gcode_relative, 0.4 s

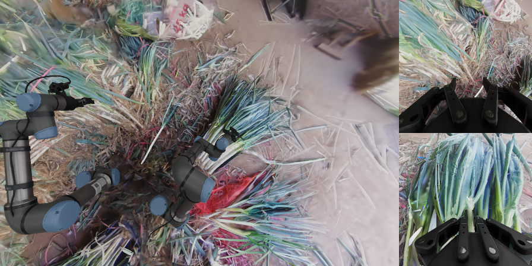R 652 -626 190, 51 -26 -82, -46 -89 0, 13. L 464 287 624, 38 4 -93, 49 -86 16, 68. Camera 309 -455 1489, 20 7 -98, 29 -96 -1

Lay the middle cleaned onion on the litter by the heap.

T1 G91 G1 X-1.2 Y2.8 Z17.8 A0.0 B0.0 C0.0 S12.3
T2 G91 G1 X0.0 Y0.0 Z0.0 A0.0 B0.0 C0.0 S68.0
